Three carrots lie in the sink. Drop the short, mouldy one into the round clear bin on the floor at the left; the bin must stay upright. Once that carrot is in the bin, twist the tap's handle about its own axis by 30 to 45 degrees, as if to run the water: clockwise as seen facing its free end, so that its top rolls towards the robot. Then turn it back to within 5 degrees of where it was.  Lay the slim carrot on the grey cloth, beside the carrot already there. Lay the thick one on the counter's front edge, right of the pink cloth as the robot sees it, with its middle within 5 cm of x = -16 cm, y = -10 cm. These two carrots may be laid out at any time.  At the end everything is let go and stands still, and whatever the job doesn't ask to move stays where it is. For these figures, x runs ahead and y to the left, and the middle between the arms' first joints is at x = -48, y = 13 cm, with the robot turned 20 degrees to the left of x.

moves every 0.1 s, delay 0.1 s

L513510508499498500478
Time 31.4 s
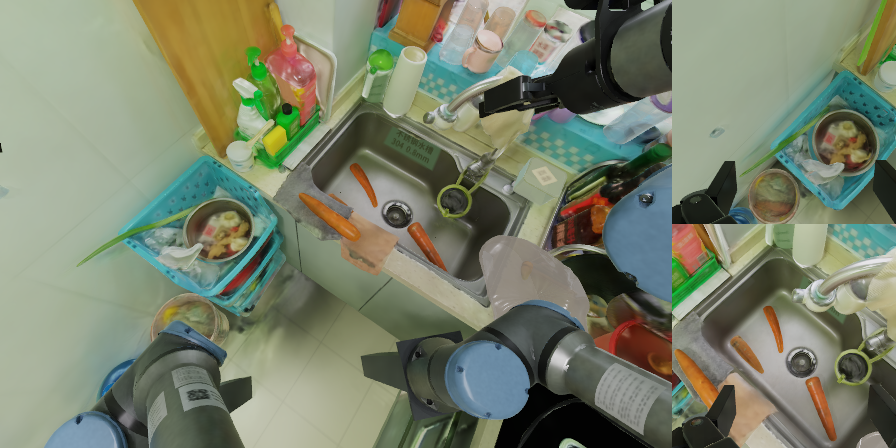C565 R573583339490587549598502517088 L395582309490587549598502518088

L527520516499497500478
L546534526498495500478
L552539530497493501494
L558544534496492501500
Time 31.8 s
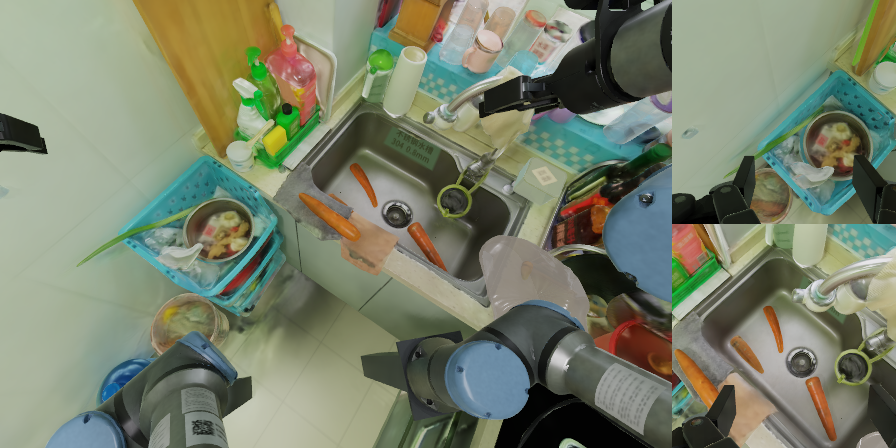C565 R573583339490587549598502517088 L408592317487588546597503523066

L558544534497492501500
L559544534497493500500
L559544534497493500500
L558544534496493500500
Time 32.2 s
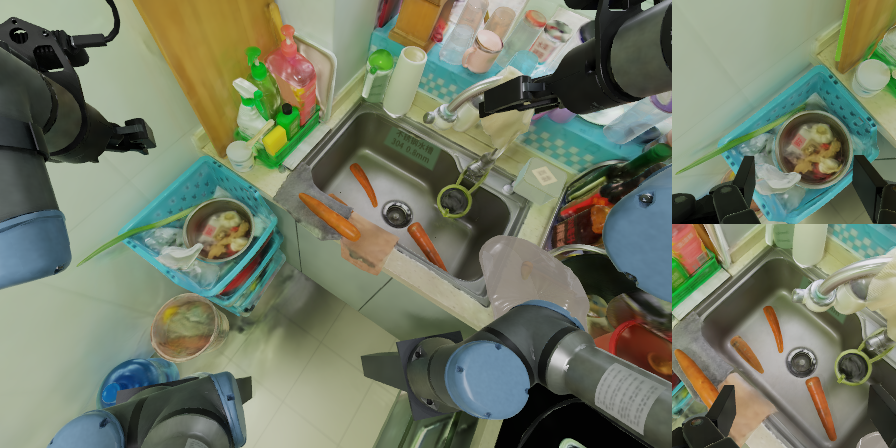C565 R573583339490587549598502517088 L429608329482589541594504532066

L558544534497493501500
L558543535497492501500
L558543535497492500500
L558543535496492500500
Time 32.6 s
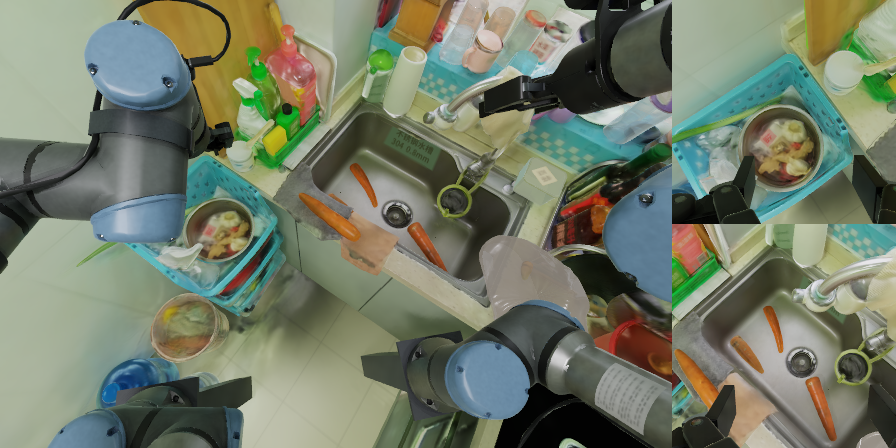C565 R573583339490587549598502517088 L448623340478591536591507540066

L558544534496493500500
L557544534496493500500
L557545534496492500500
L557545534496492500500
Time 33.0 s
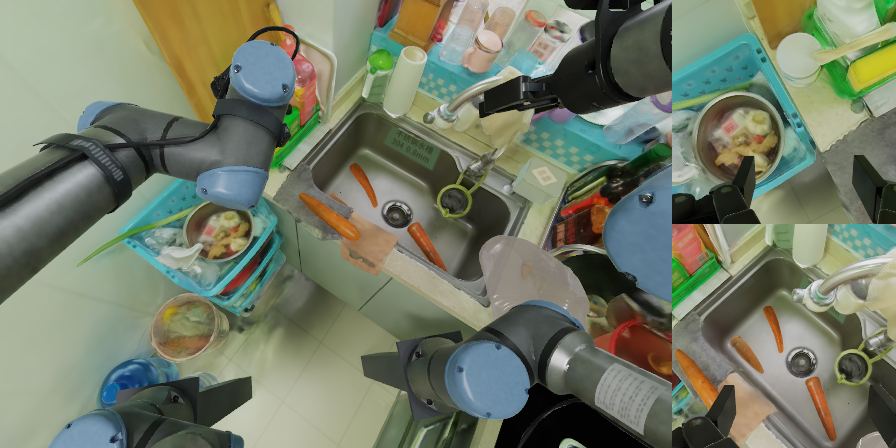C565 R573583339490587549598502517088 L472641354474593528586509549066

L557546534496492500500
L555547533495492499500
L555548534495491499500
L554550532494491499500
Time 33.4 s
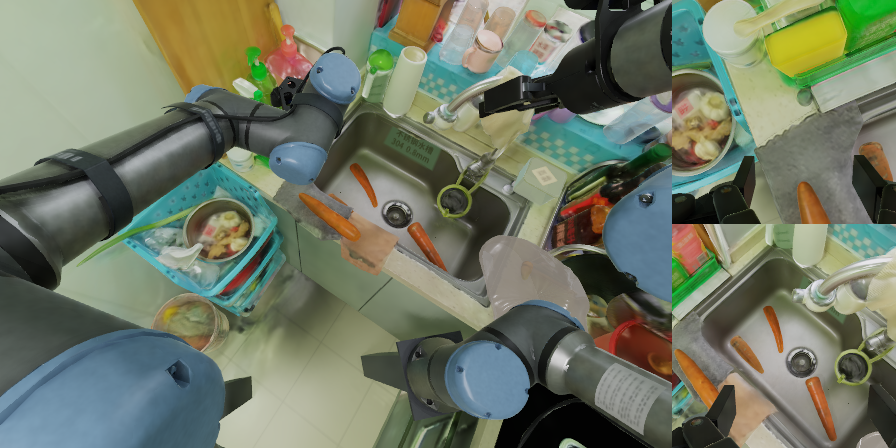C565 R573583339490587549598502517088 L490656365473594521582511557066

L554552532494491499500
L552556528492491498500
L550558525492490498500
L546563517491489499500
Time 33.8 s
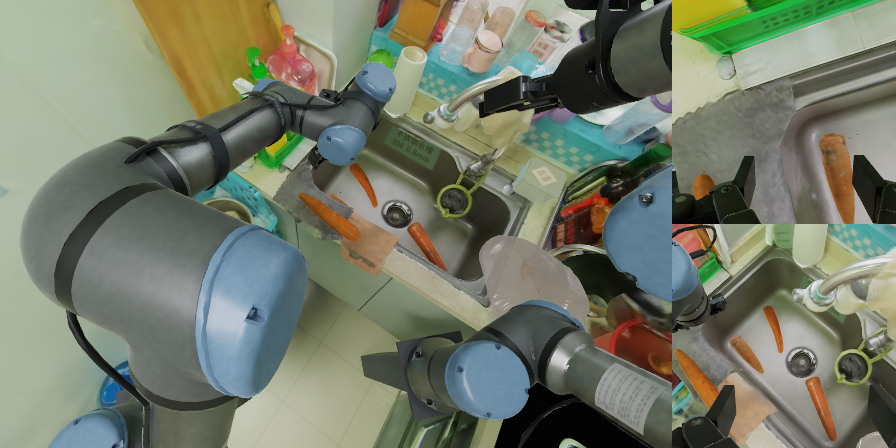C565 R573583339490587549598502517088 L509675376472596509575515565066

L543567512491489500500
L536572502491489500500
L531574495491490501500
L519565489493492501500
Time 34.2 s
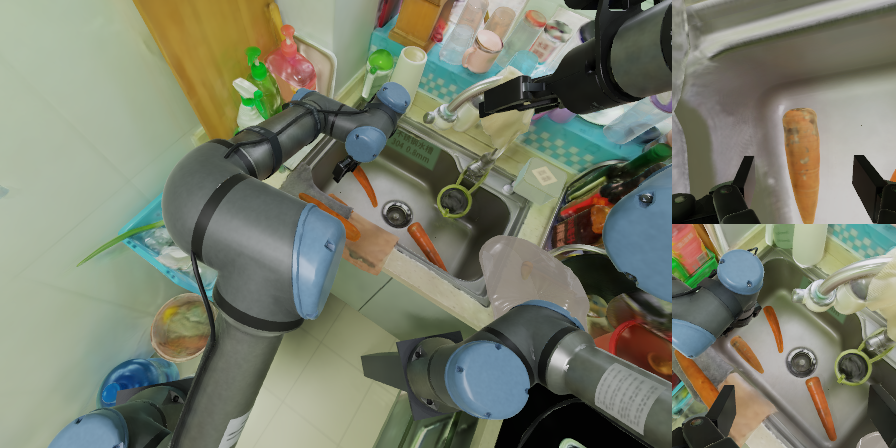C565 R573583339490587549598502517088 L524700379472596494565523573066

L511556488495495501500
L503531492498498500500
L502515496
hold
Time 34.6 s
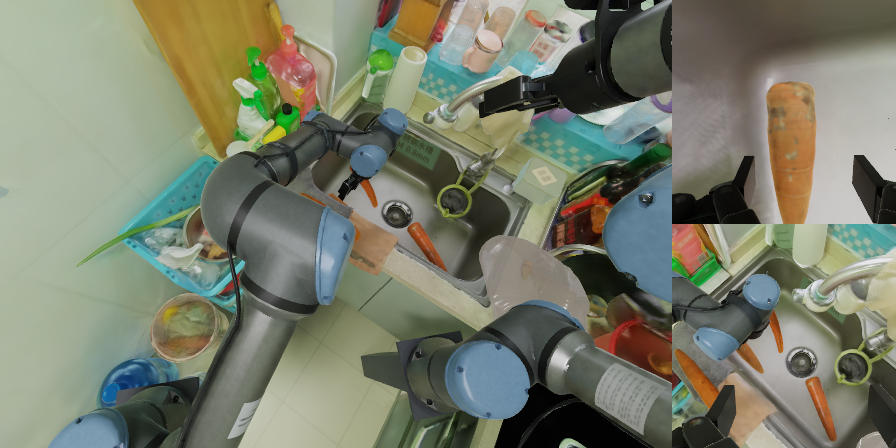C565 R573583339490587549598502517088 L527717376472595487560528575066

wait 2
L499516493
L497531486500499500500
L493542484
L491541489
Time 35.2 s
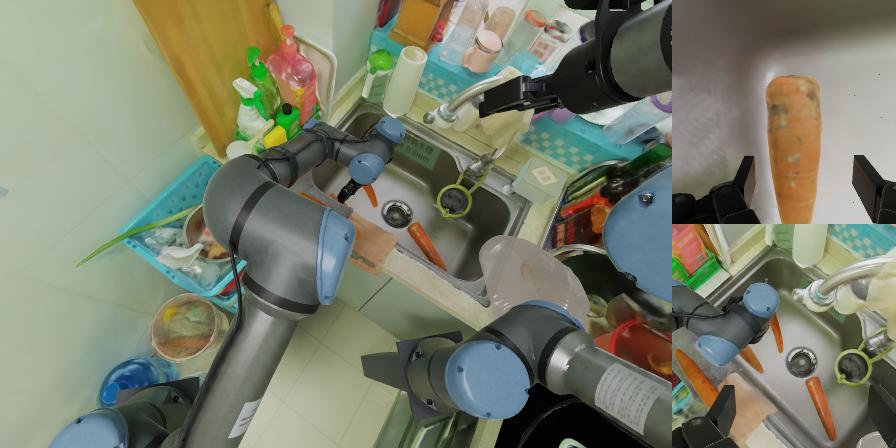C565 R573583339490587549598502517088 L527724373472595487560528575066

L491533494
L492526497
L495513499
L497506500
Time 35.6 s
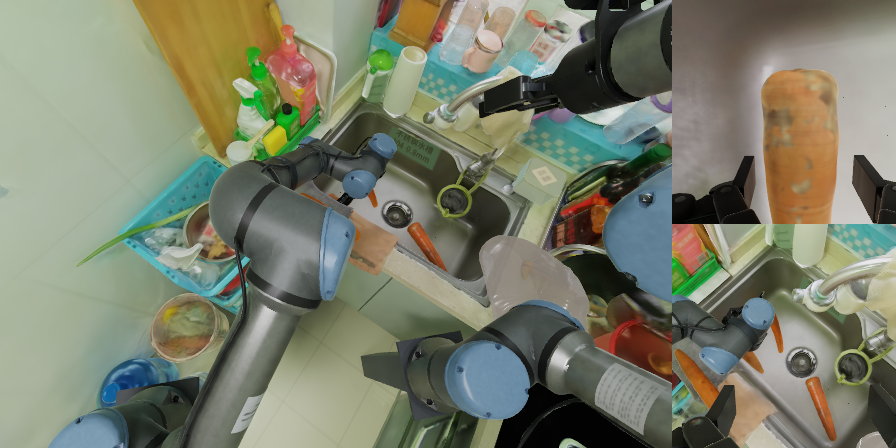C565 R573583339490587549598502517088 L524736370472595487560528575066

hold
hold
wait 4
R500500500500500500475 L500500500500500500460
R500500500500500500475 L500500500500500500460
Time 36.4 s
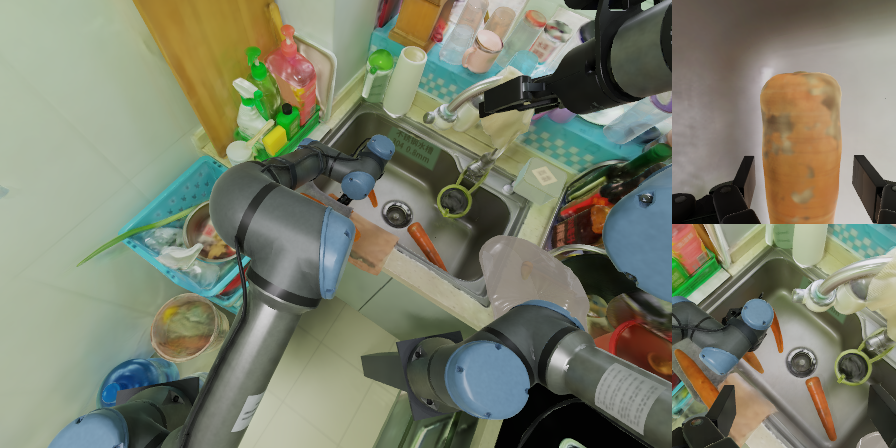C565 R573583339490587549598502517087 L524736370472595487560528575065

R500500500500500500477 L500500500500500500460
R500500500500500500494 L500500500500500500460
L502487500500500500460
L503473501500500500460
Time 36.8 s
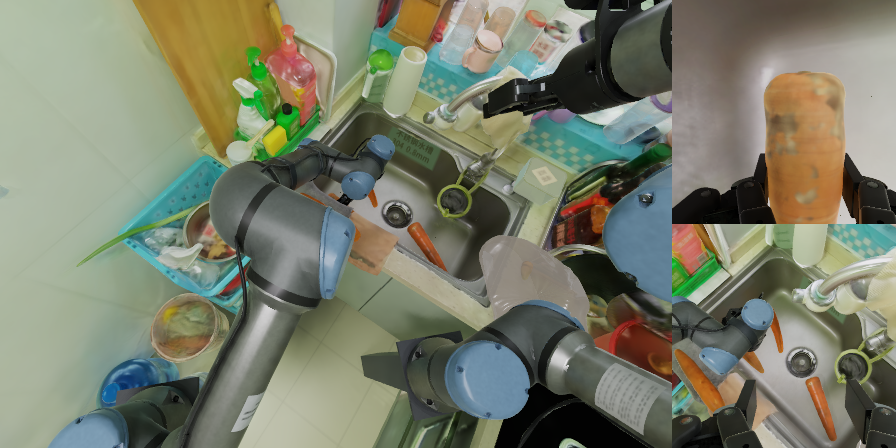C565 R573583339490587549598502517062 L524736370472595487560528575046

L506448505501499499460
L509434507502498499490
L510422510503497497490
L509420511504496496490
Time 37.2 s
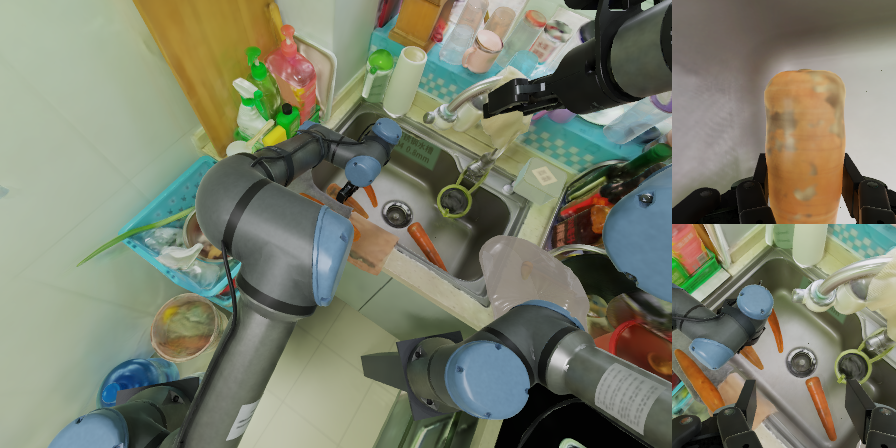C565 R573583339490587549598502517062 L525718372473595487559527577043

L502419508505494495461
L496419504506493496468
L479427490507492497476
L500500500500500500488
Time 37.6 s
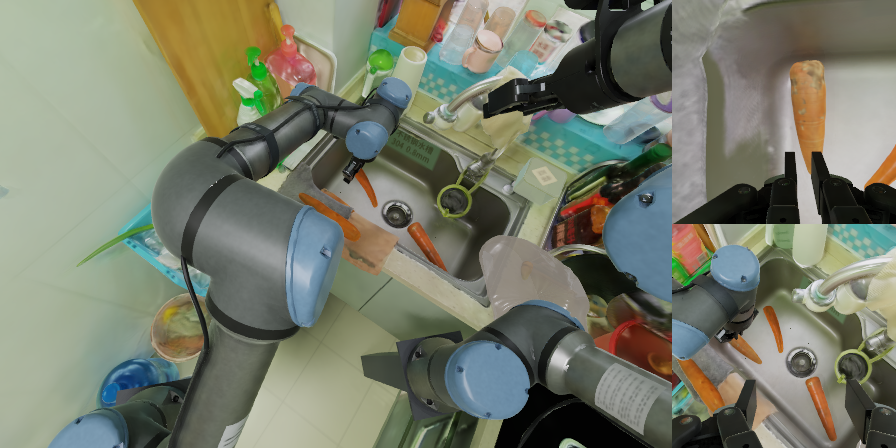C565 R573583339490587549598502517062 L525690374479597492554519582006

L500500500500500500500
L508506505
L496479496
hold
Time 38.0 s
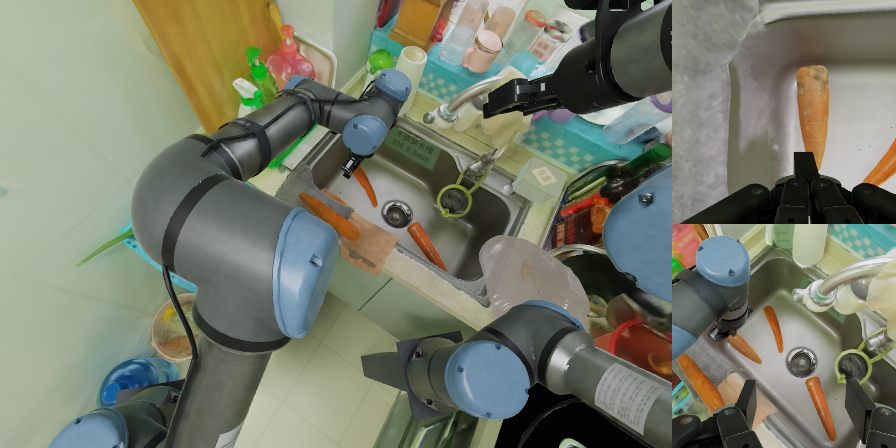C565 R573583339490587549598502517062 L525686373479597492553518583001

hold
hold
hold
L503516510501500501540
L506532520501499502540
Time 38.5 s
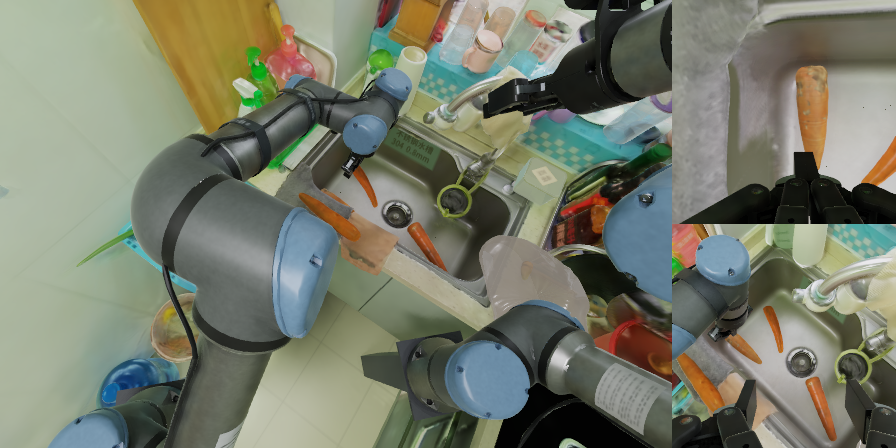C565 R573583339490587549598502517062 L525687374479597492553518583001

L503557523502499503540
L498570518503499504540
L498568507503500508539
L502556501503500512526
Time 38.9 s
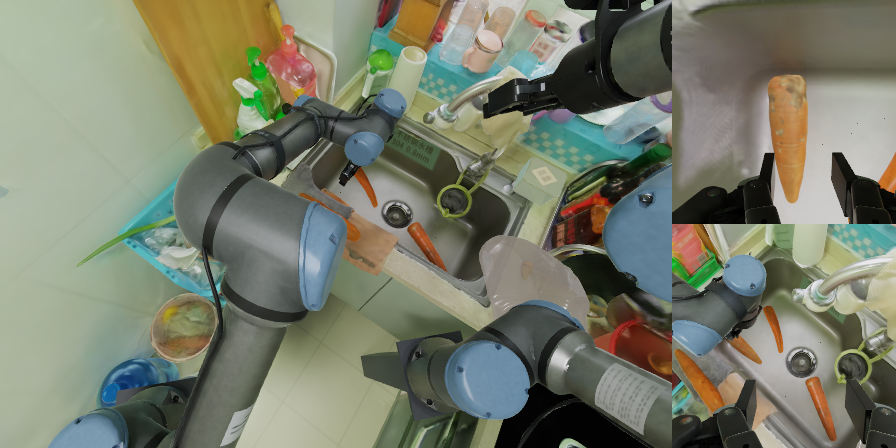C565 R573583339490587549598502517062 L525710381474596495551518584052

L505529498502500509513
L502513499501500504500
hold
hold
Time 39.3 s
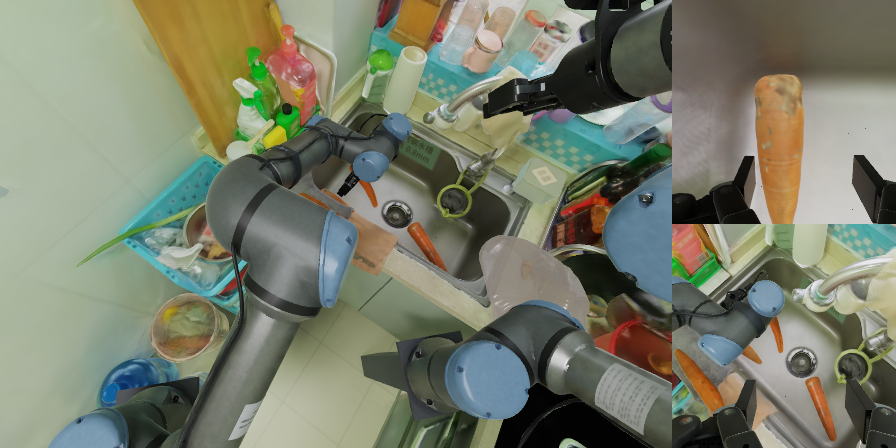C565 R573583339490587549598502517062 L526718381466594497549521584065

hold
L494514493
L487528485
L482540485
L483540492
L487534498
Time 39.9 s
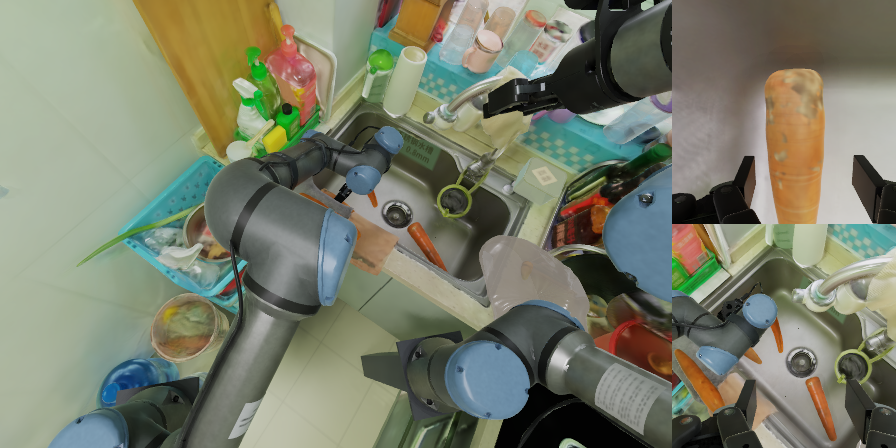C565 R573583339490587549598502517062 L521728377466594497550521584065

L490527498
L494513499
L497506499
hold
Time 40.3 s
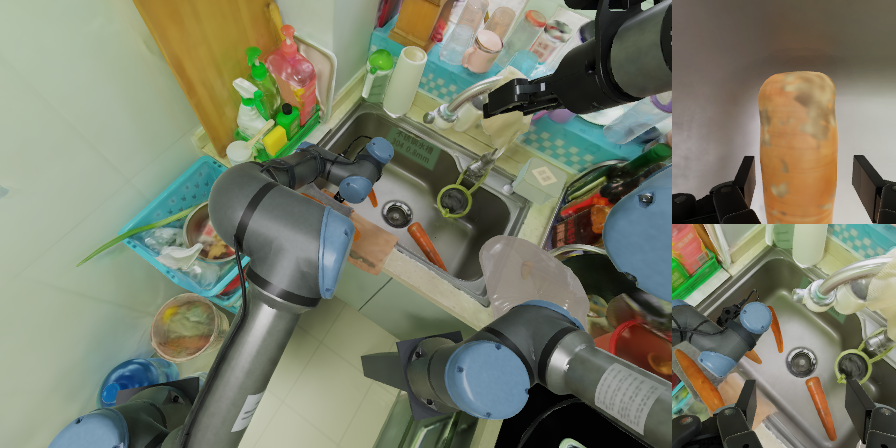C565 R573583339490587549598502517062 L518736376466594497550521584065

hold
hold
L500500500500501500460
L500500500500501500460
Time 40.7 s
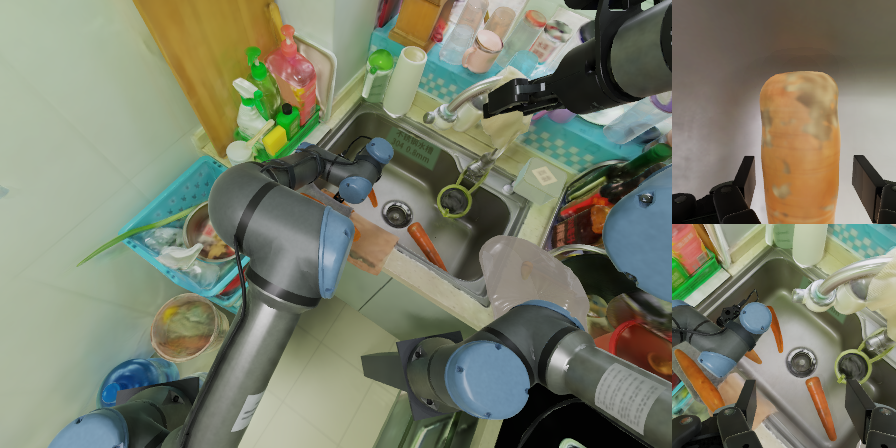C565 R573583339490587549598502517062 L518736376466594497550521584065

L500501500500500500460
L500501500500500500460
L501487500500500500460
L503473500500500500460
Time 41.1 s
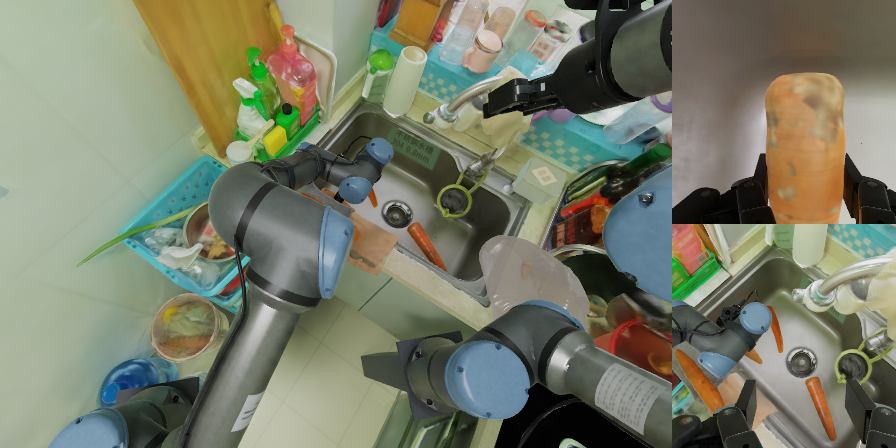C565 R573583339490587549598502517062 L518736376466594497550521584046

L509448501500499498460
L515435502500499497490
L520423502501498494490
L522422502501497493490
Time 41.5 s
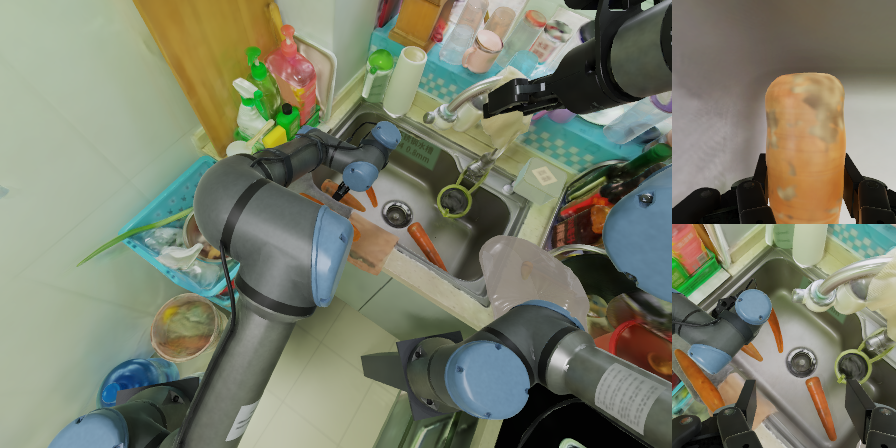C565 R573583339490587549598502517062 L522715376469595496550520585046

L517419498502496491490
L511420495502495491490
L489426486504494493490
L471433480504493495490
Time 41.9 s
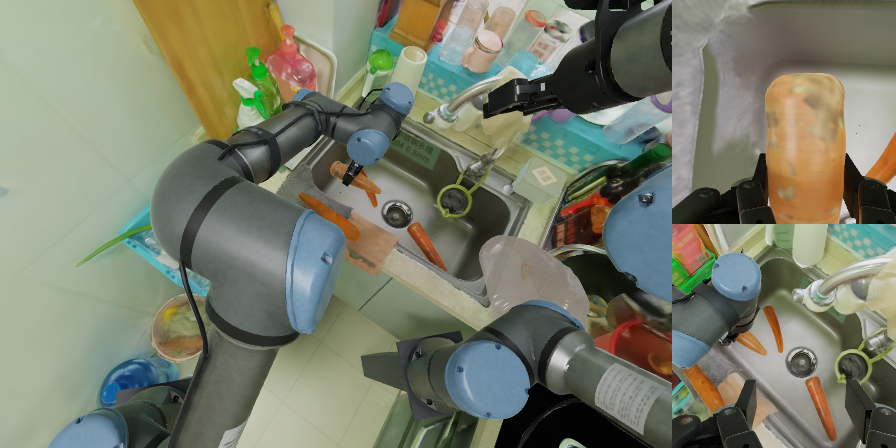C565 R573583339490587549598502517062 L526687374480598497546512588046

L450450470504492498490
L442461467504492499490
R503518500498499499500 L434476463503492501490
R506535500495498498500 L432480462503492501490
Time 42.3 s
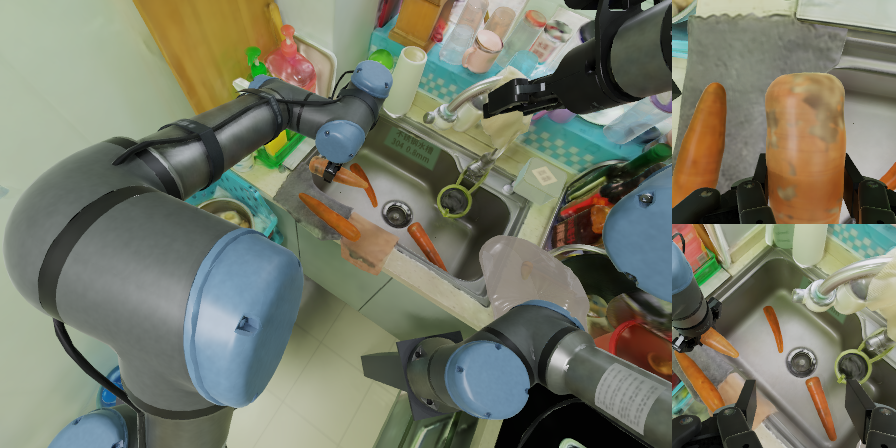C565 R573584339490587548598502517062 L509673364481598499538508592046

R509559500492496496500 L431488460503492501490
R511569501490495495500 L432491459503492501490
R512577501490495494500 L432495459502493502490
R513577501490495495500 L432497459502493502490
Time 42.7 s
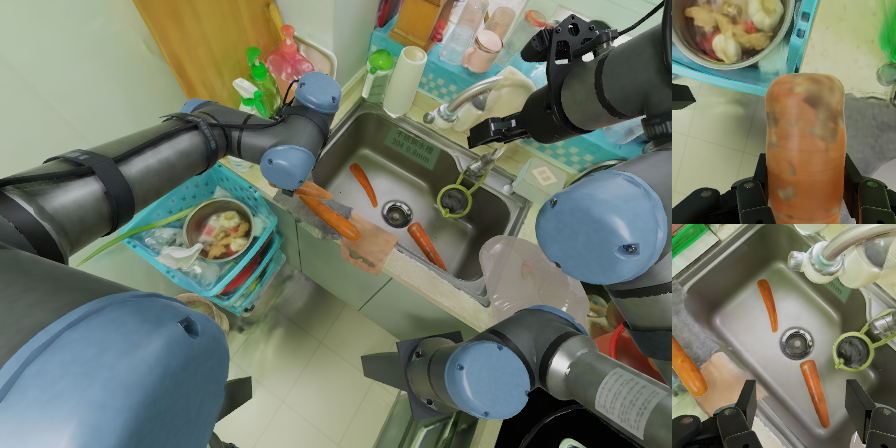C565 R577608339493592537597498523062 L481668348480598501528505596046

R512577500490495495500 L432500458502493502490
R513577500489495495500 L432501458502492501490
R512577500489495494500 L432503458501492501490
R512578500489495495500 L432504458501492501490
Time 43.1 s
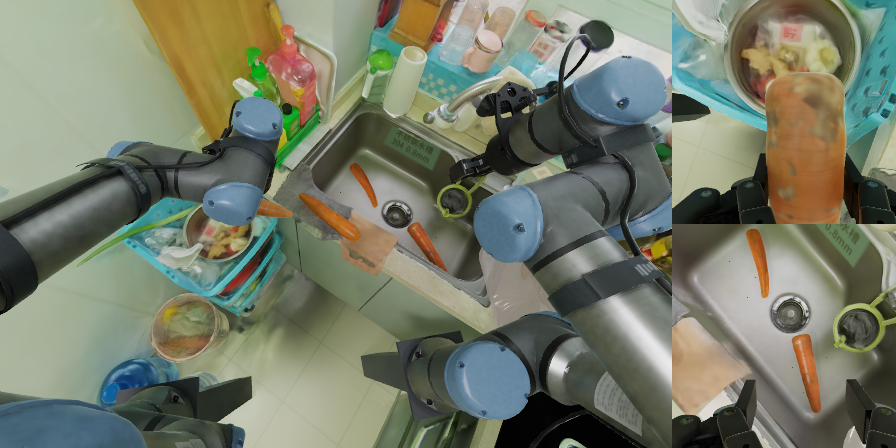C565 R582636339497597525595495529062 L456669332478597500518504598046

R512578500489494495500 L433505457502493502490
R513577500489494495500 L433506457502493502490
R513577500489494494500 L433507457502493502490
R513577500490495494500 L433507457501492501490
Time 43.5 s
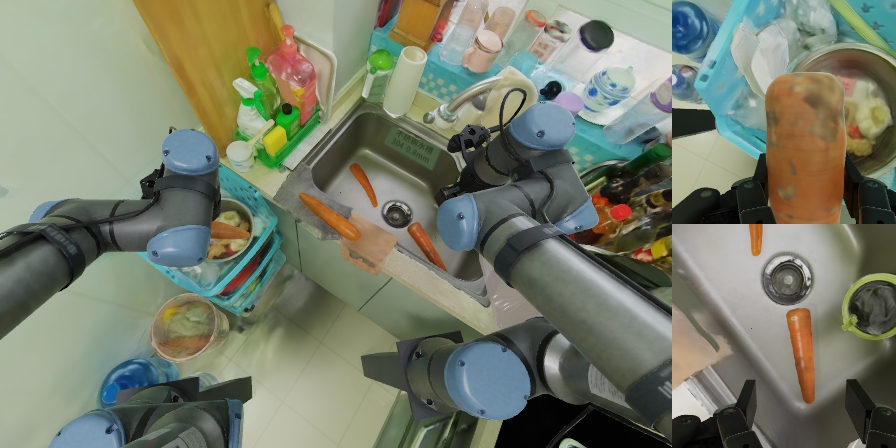C565 R586664339502599511593494537062 L431671316476597500509502600046

R513577500489495494500 L433507457501492501490
R513577500489495495500 L433507457501492501490
R513577500489495495500 L434508457501493502490
R513577499490495495500 L434509457501493502490
